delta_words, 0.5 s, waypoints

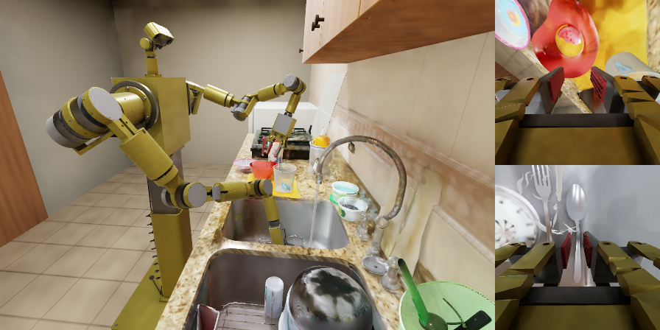R 150 710 717, 23 92 -33, -17 -30 -94, 18. L 127 367 1183, -37 92 -13, 77 22 -59, 41. Camera 763, 0 34 94, 100 0 0

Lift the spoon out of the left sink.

R right 1 down 4 near 4 ccw 1 close 1 L right 0 open 2
